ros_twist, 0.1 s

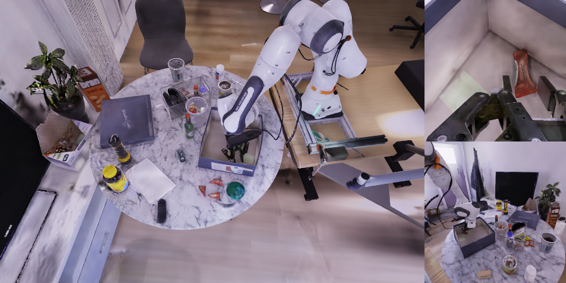R 434 250 44, -15 50 -85, 96 27 -1, 36. Camera 639 800 1136, -7 -53 -85, -99 13 0

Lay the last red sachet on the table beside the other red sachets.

twist: {linear: {x: -0.004, y: 0.015, z: -0.022}, angular: {x: 0.00, y: 0.00, z: 0.00}}
gripper: {position: 0.036}
